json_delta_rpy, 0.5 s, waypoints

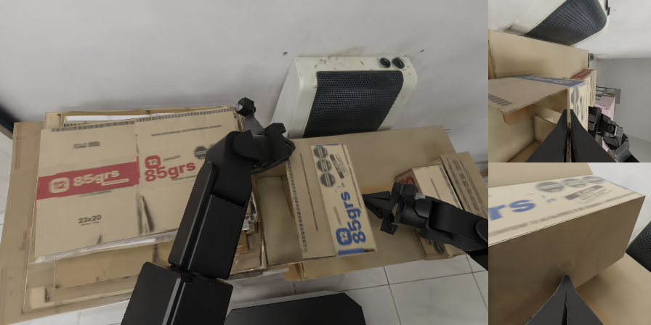R 450 -31 143, 50 77 -41, 84 -53 2, 0. L 550 142 234, 29 -80 -52, 1 -54 84, 2. Camera 315 322 733, 38 -15 -92, -12 -99 11

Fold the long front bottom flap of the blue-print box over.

{"right": {"position": {"x": -7.6, "y": 11.0, "z": -6.7}, "rotation": {"roll": 1.0, "pitch": 0.5, "yaw": 0.4}}, "left": {"grip": 0.00}}
